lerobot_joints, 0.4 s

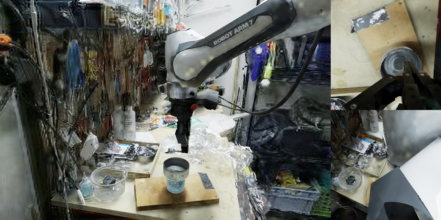R joints 4 2 -3 -118 -2 117 -23, 537 -5 170, -8 -3 -100, -40 92 0, 4. Camera 209 528 506, 57 -75 -32, -79 -61 2
{"j1.pos": 3.5, "j2.pos": 2.5, "j3.pos": -3.3, "j4.pos": -118.1, "j5.pos": -2.0, "j6.pos": 117.4, "j7.pos": -23.2, "grip.pos": 4}

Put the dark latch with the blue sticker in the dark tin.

{"j1.pos": 3.5, "j2.pos": 2.9, "j3.pos": -3.3, "j4.pos": -117.6, "j5.pos": -2.0, "j6.pos": 117.1, "j7.pos": -23.1, "grip.pos": 0}
